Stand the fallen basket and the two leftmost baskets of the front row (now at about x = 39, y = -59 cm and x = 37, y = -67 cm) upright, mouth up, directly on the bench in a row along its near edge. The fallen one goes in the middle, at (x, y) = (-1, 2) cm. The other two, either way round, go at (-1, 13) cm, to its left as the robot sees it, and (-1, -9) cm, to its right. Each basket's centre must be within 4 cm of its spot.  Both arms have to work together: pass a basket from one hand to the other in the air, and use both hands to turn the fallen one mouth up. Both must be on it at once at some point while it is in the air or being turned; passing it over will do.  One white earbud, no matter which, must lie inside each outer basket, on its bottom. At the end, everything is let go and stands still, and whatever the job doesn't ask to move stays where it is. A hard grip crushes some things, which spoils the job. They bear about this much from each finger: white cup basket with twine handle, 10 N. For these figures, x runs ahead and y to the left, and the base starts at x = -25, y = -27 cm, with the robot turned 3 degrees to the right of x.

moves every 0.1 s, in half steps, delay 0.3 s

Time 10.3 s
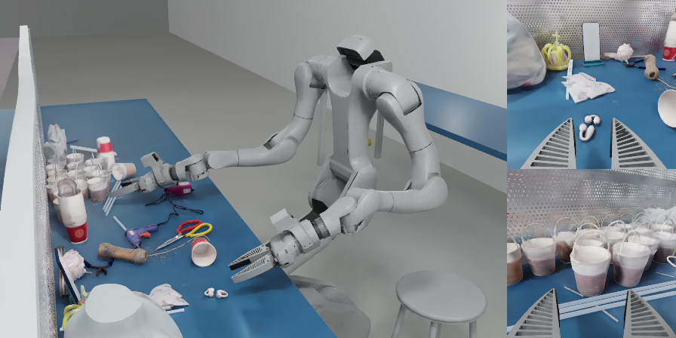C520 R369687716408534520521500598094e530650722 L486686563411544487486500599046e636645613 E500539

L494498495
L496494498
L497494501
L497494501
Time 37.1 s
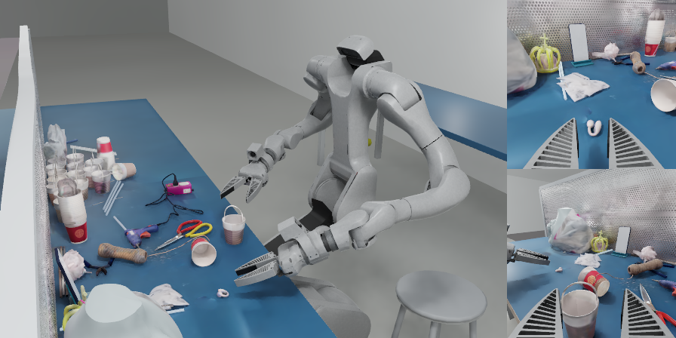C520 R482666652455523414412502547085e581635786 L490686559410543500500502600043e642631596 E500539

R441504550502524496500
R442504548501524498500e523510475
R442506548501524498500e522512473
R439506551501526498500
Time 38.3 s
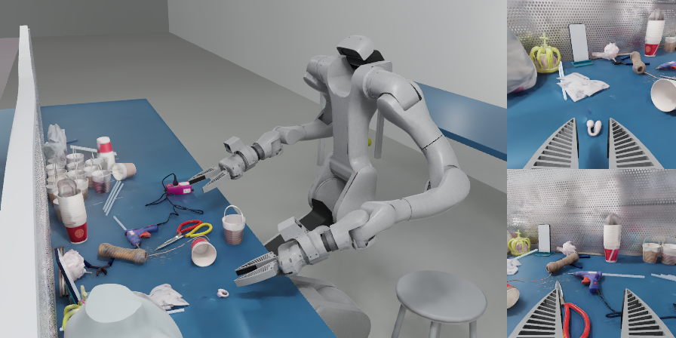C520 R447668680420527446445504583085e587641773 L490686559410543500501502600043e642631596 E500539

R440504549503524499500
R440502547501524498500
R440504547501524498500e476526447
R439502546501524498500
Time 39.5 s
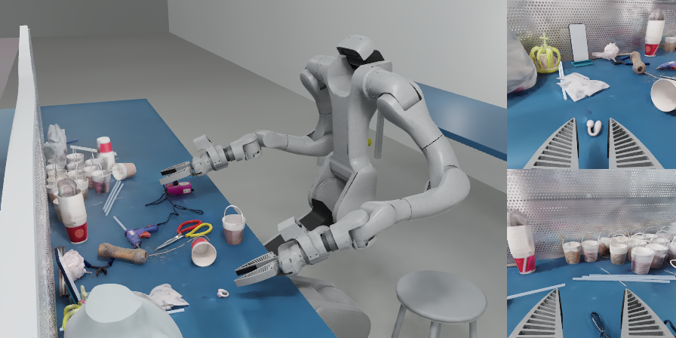C520 R412671708405531492492502600085e570654747 L490686559410543500501502600043e642631596 E500539

R440502549501524498500
R439504546501522498500
R439506545501520498505
R439508545500520500505
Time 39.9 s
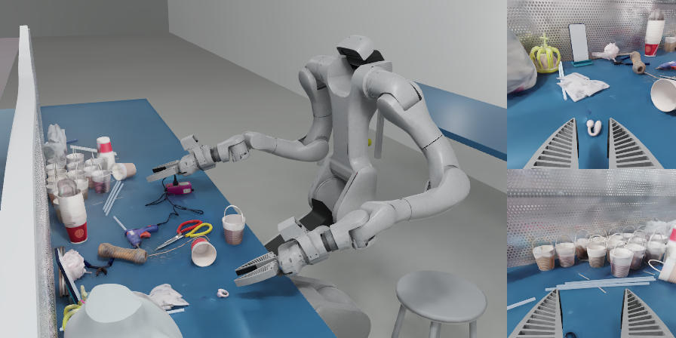C520 R402672716406532506507501600085e561655739 L490686559410543500501502600043e642631596 E500539

R438512542500518500500
R437516539500516500500
R437518537502512501500
R438522533502510501500
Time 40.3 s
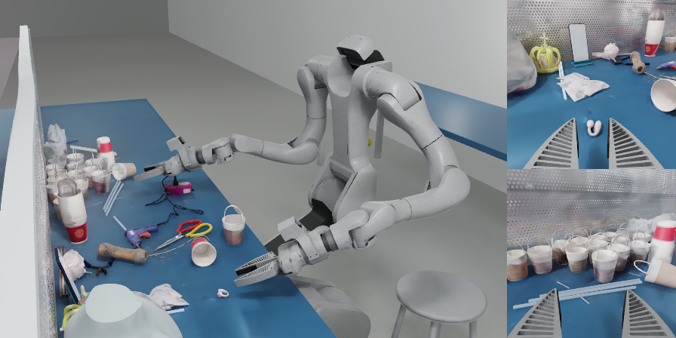C520 R389675726408534520521500598089e549655730 L490686559410543500501502600043e642631596 E500539

R444522531500508500500e448486478
R451516524500506500500
R462514515
R477506511
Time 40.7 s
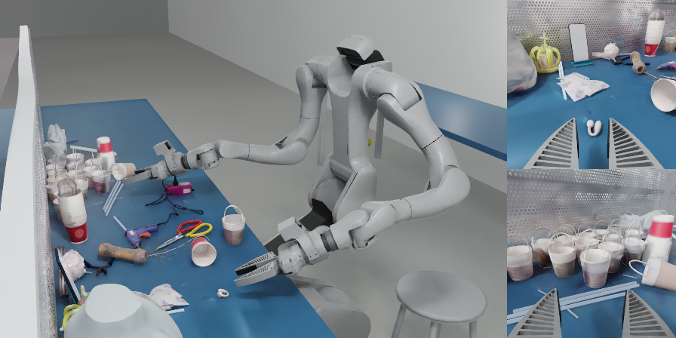C520 R378680731410534526528499596089e539653726 L490686559410543500501502600043e642631596 E500539

R481504513
R481508513
R481508513
R483504512
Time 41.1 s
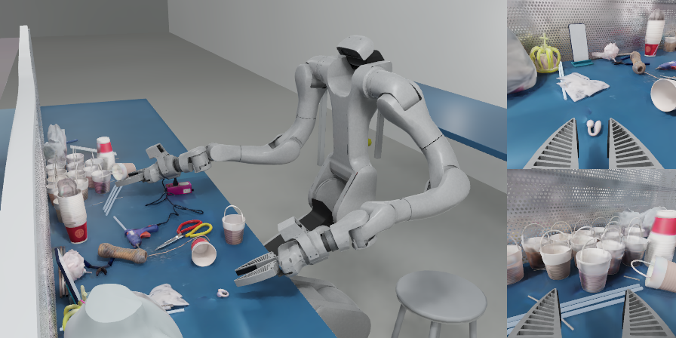C520 R372684733410534527529500596089e533651724 L490686559410543500501502600043e642631596 E500539

R486502511
R486502511
R486504511499504502500
R488504512
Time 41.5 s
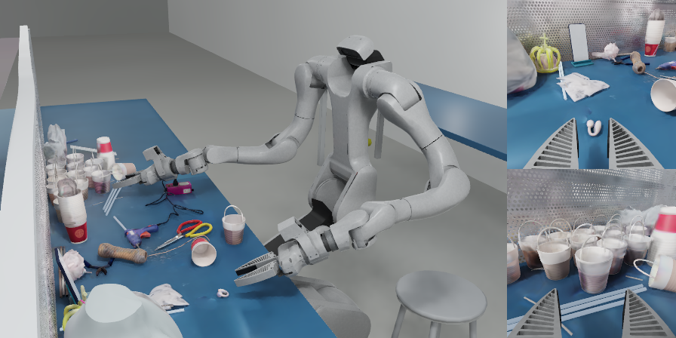C520 R369686734410534527529500596089e530650724 L490686559410543500501502600043e642631596 E500539

R491502509
R495498506
R497496505
R497496505
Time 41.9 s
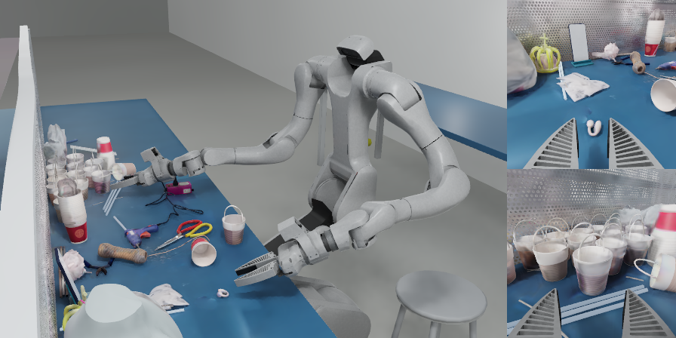C520 R367688735410534528530500595089e528649723 L490686559410543500501502600043e642631596 E500539

R499496506
R499496506
hold
hold
hold
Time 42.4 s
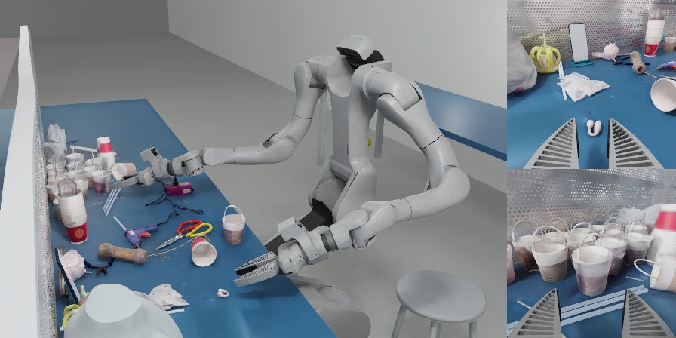C520 R366688736410534529530500595089e527649723 L490686559410543500501502600043e642631596 E500539

hold
hold
hold
hold
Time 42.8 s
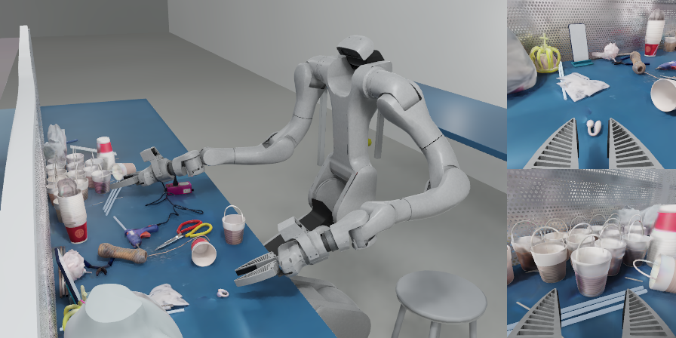C520 R366687736410533529531500595089e527649723 L490686559410543500501502600043e641632596 E500539

R484508506500498500495 L487512500502504501500
R467514509503498499495 L474524503502506501500
R460512514 L462528496500508500500
R459508512 L455530497500510500500
R464508512 L460522492
R468508512 L465512490
R469506510 L474508494
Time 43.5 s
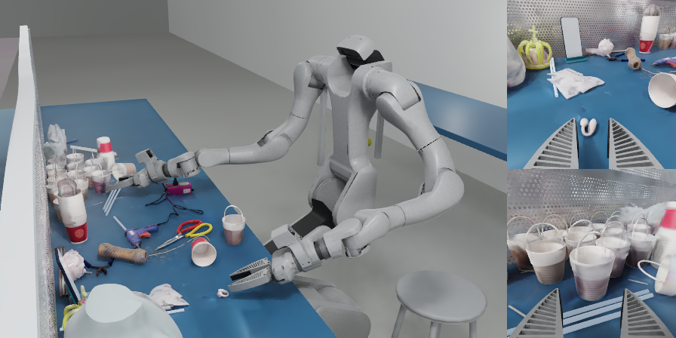C520 R361690738410534528530499595084e522647723 L485692561410543506506500600043e636633593 E500539

R469506510 L481508493
R471504511 L488506492
R475504510 L492504494
R481502509 L494502495
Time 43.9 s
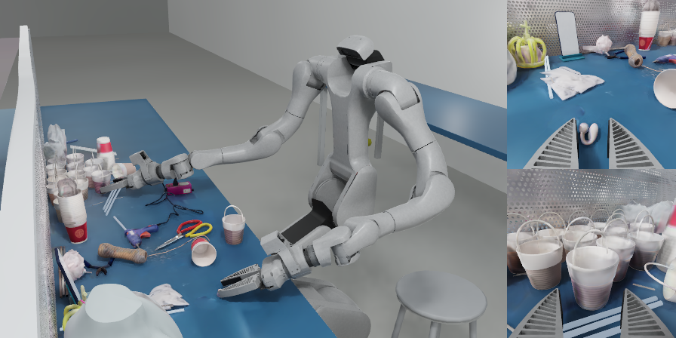C520 R354692739410534528530499595084e515643722 L479696561410543507508500600043e629635591 E500539

R484502506 L494502493
R484502506 L496502494
R487502505 L496502494
R489500504 L498502495
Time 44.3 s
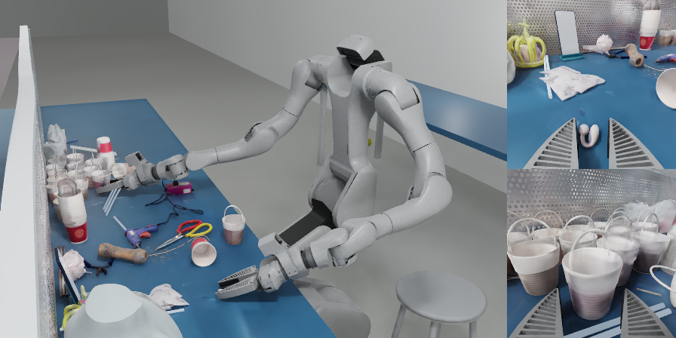C520 R350694741410534528530499595084e509639721 L478697561410543507508500600043e628635591 E500539

R489502504499500502495 L498500495499500502495
R489502504499500502495 L497500496499500502495
R494500504500500500495 L499500497500500500495
R496498503500500500495 L499500497500500500495
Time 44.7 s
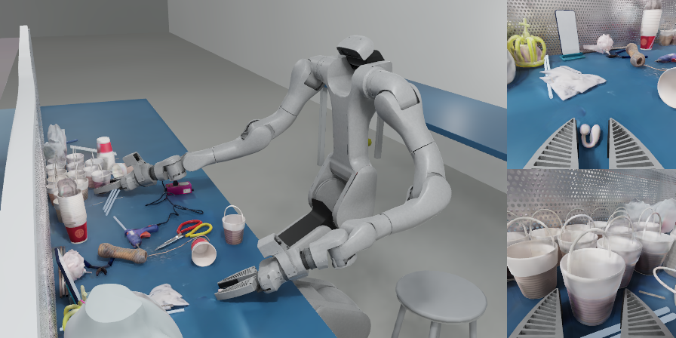C520 R348695741410533528530499595082e506636721 L477697561410543507508500600042e627635591 E500539

R499500502500500500495 L501500498500500500495
R500500500500500500495 L501502498500500500495
R502502501500500500495 L500502500500500500495
R501502503500500500495 L500500500500500500495
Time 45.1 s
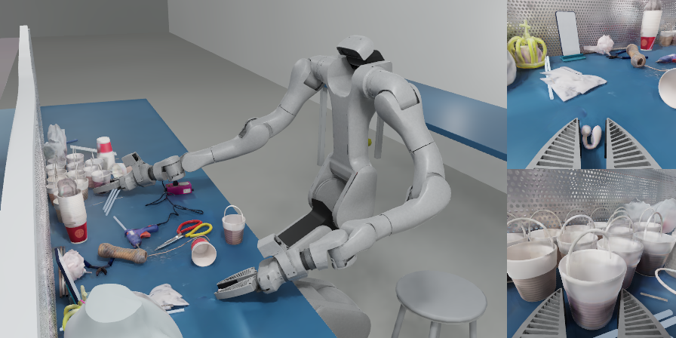C520 R347694742410533528530500595074e504635720 L477697560410542507508501600034e627635591 E500539

R501502503500500500495 L500498500500500500495
R502502501500500500495 L500498500500500500495
R502502501500500500495 L500498500500500500495
R502502501500500500495 L500500500500500500495
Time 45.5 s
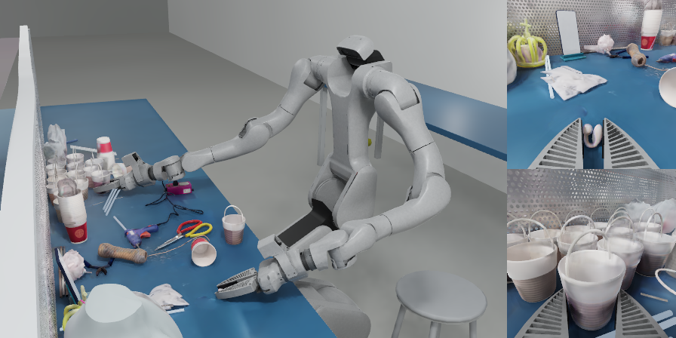C520 R347694742410533528530500595067e504635720 L477697560410543507508500600027e627635591 E500539

R500502500500500500508 L500500500500500500508
hold
hold
hold
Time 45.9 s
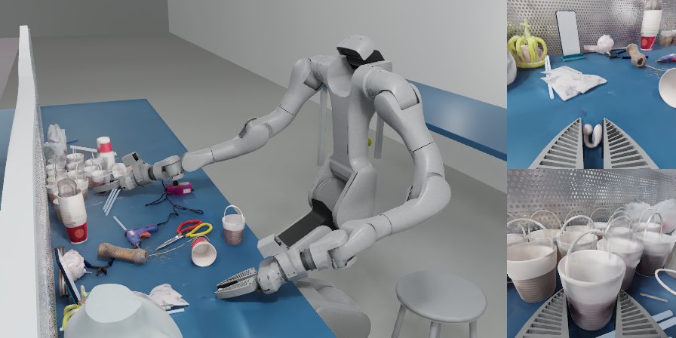C520 R347694742410533528530500595066e504635720 L477697560410542507508500600026e627635591 E500539

hold
R503486499 L500490500
R504472500 L500478500
R523462493 L502474501
R544460485 L503476504
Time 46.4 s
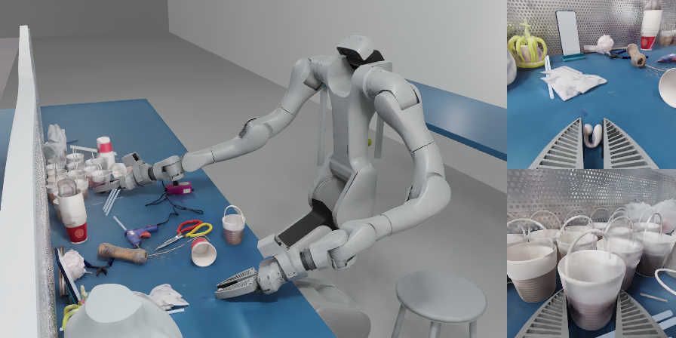C520 R347693742410533528530499596066e506636721 L477697560410542507508501600026e627635591 E500539

R552464474500494500500 L502476505498500499500
R555470468499492502500 L501474507
R554478459501488503500 L502472510498502499500
R553484448502482505500 L503472512496504500500
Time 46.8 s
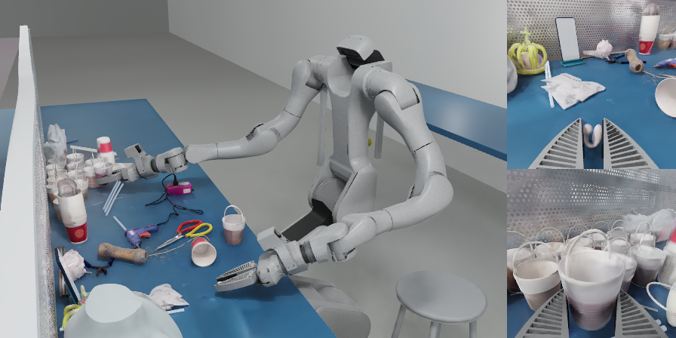C520 R352683739409532527528500596066e515643724 L477691561410542507508502600026e629634590 E500539

R551490442503478508500 L502472519494506499500
R549494441503476508500 L503472526492506498500
R547490442503476508500 L503472528489508499500
R546488444503476508500 L503474528489508499500
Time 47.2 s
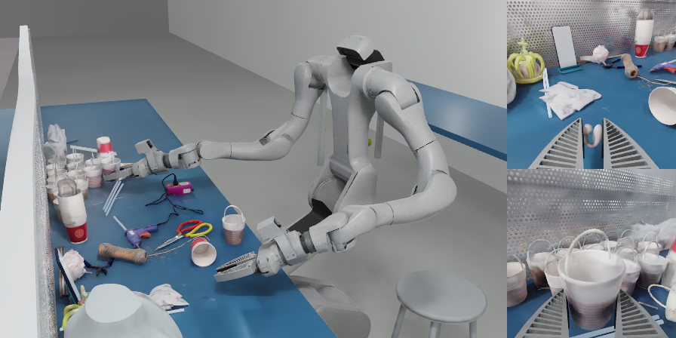C520 R362678730405528517518500598066e527650729 L477685564410543508511505599026e631632589 E500539

R545488442504476511500 L504474529489508499500
R545488442504476511500 L503474530489508499500
R547488442504476511500 L504476529489508499500
R547486442504476511500 L503476528487508499500
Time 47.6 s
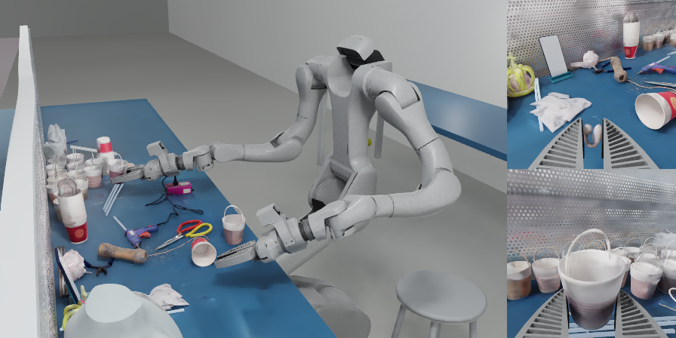C520 R370675720403522503503498600066e537653735 L477679570410543510517511598026e633630588 E500539

R545488442502476510500 L503476528487508499500
R545486442502476510500 L502474529489508499500
R545486442504476511500 L503474528489508499500
R546486440504476511500 L503474528489508499500
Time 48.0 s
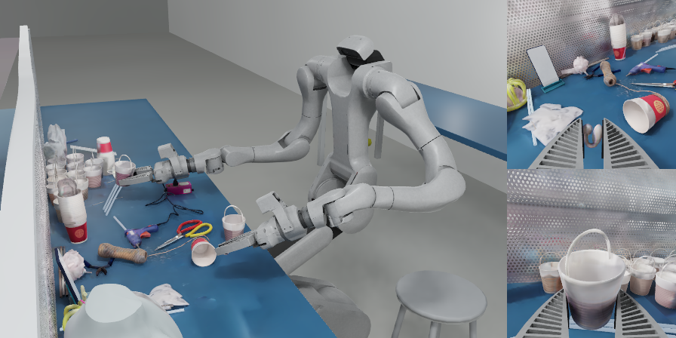C520 R378673708402515487486496599066e545655742 L477673576411544513523519596026e634628587 E500539

R548484441504476511500 L502474529487508499500
R548484441504474511500 L502474529487508499500
R546484440504474511500 L502474529489508499500
R545486442504476511500e514498513 L503474528489508499500
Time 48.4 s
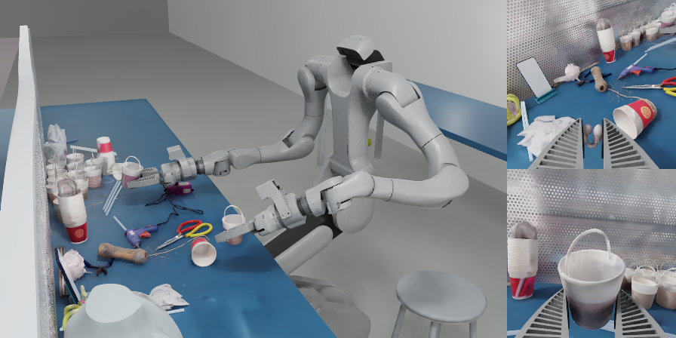C520 R388669694405508468468492594066e550655748 L477667583412546515530527592026e635624585 E500539

R545488442503476508500e511498510 L502474529488508501500
R547490442503476508500 L502474529487510500500
R545486442502476510500 L502474529487510499500
R546488440502476510500 L502472529489508499500
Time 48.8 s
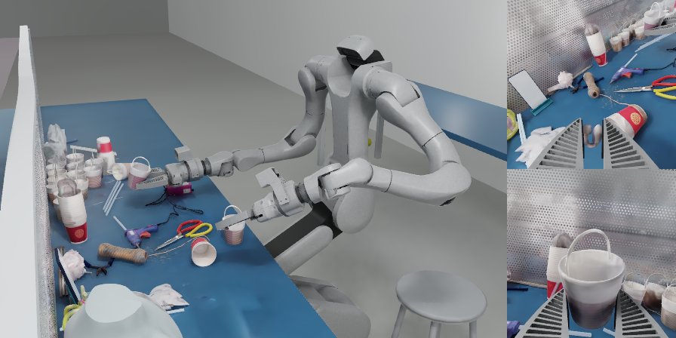C520 R397666682412503452452487587066e552655752 L477661590413546517535534587026e635621582 E500539

R545488442504476511500 L500470529489508499500
R545486442504476511500 L500470529489508499500
R543486441504476511500 L499470530487510500500
R543484441503476512500 L501470531487510500500
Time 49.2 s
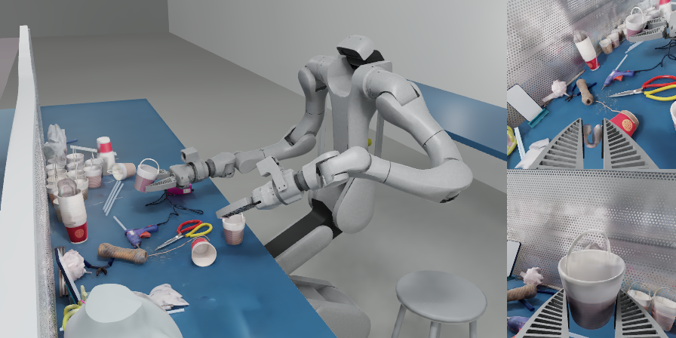C520 R405664672420498439441482578066e552654755 L477657595414548519540539583026e635618580 E500539

R541484440501476512500 L501472531489510499500e488490488
R541484440501476512500 L500472533489508499500e484490488
R541484440503476512500 L498470532488508501500
R541486440504476511500 L499468530488510501500
